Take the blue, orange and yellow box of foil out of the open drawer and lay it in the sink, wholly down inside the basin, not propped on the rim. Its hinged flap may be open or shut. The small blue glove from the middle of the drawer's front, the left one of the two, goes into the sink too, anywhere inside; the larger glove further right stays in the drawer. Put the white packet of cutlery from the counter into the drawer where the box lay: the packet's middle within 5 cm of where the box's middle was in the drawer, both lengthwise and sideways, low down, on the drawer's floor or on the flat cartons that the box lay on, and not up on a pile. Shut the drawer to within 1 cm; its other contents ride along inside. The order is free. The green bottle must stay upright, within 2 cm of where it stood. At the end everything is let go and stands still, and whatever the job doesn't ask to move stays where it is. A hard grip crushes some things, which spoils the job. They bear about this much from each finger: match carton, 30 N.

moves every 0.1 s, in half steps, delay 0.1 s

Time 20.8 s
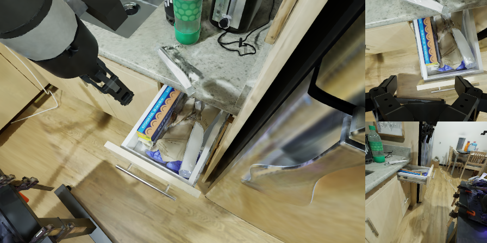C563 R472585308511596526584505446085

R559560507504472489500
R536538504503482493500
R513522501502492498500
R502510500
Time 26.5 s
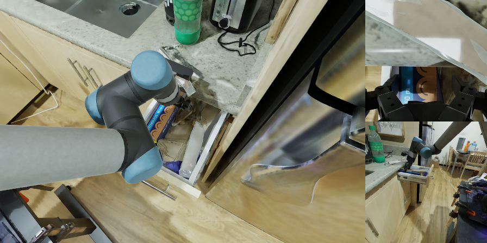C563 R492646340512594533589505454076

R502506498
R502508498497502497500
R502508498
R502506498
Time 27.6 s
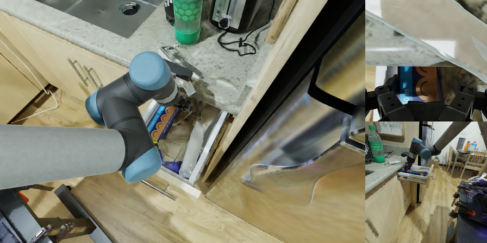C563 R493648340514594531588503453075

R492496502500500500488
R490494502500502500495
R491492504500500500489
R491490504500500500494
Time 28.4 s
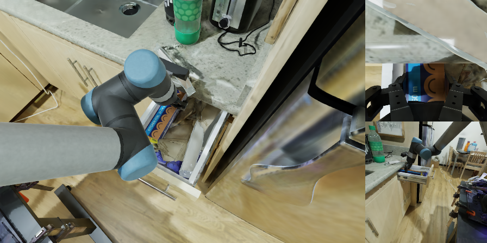C563 R490647340514594530588502452050

R495492503502498500484
R495492505502498500485
R497492505502498500460
R499492504500500498460
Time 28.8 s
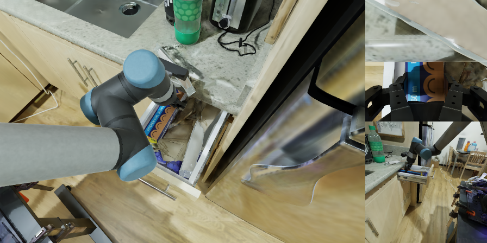C563 R490647340514594531588503453049

R500492502500500498460
R500494502
R500496502
hold
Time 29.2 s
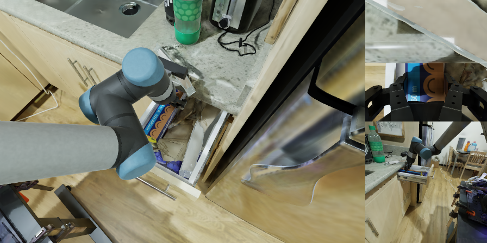C563 R490646341514594531588502453049

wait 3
R500486500497500503490
R500476498493500504490
R499468494489500507490
R498468492487500507490
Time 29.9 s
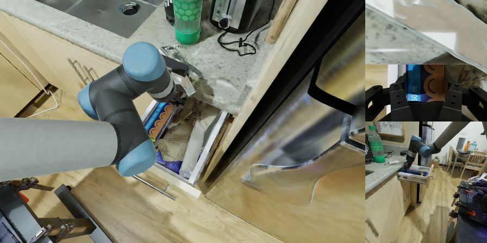C563 R490643340512595527588502453048

R495472485487500507490
R490476482487498507490
R486482476487498507490
R486484476487498507490
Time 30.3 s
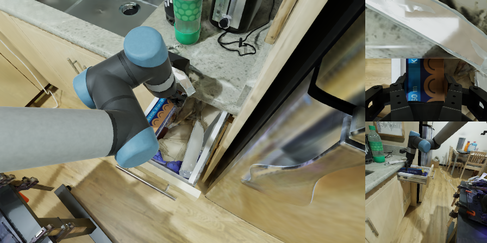C563 R488639337507598519588503453048

R488484474487500505490
R488484474487500505490
R488482474489500505490
R488482476489500507490
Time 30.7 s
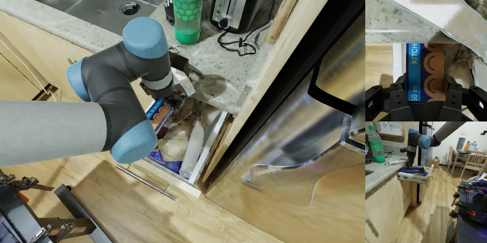C563 R485637332504599511588502453048

R488484476491498506490
R488486474491498506490
R488488472493498504490
R487488470493500504490
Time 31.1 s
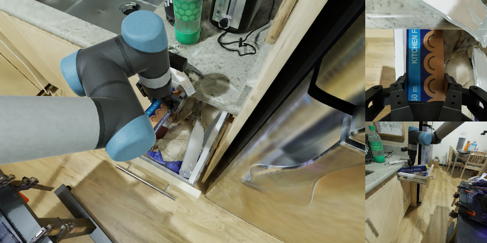C563 R483634328501600506588503453048

R485490469494500501490
R485490469494500501490
R485490469
R487490470
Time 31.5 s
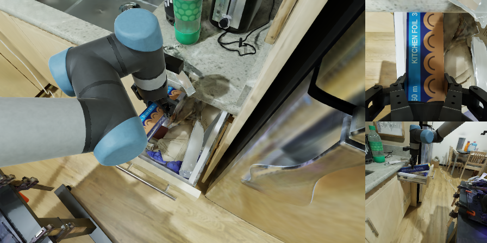C563 R481632323500600503588502453048

R485490471
R487490470
R487490470
R487492470
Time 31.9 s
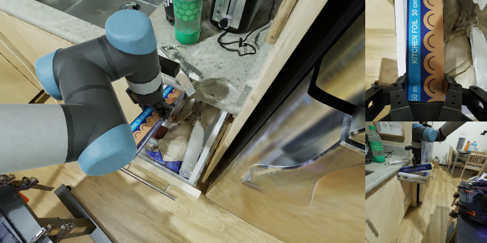C563 R478629318500600503588502453048

R485492471
R485490471
R487490470
R487490470
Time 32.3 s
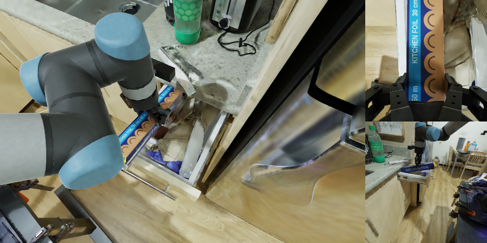C563 R476627314500600503588502453049

R487490470
R485488471
R488486472504500499490
R488484472508500498490
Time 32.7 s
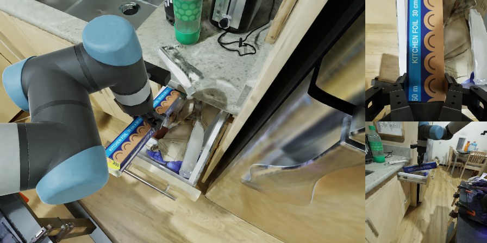C563 R473625309500600504588502453049

R490482476511500495490
R491480477511500495490
R492478481515500493490
R492476483515500493490
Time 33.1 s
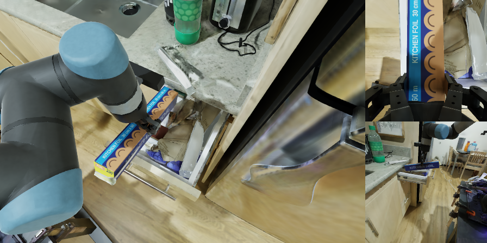C563 R472621305503599511588502453049

R493474485517500492490
R495472485515500493490
R495472487513500493490
R495472489511500493490
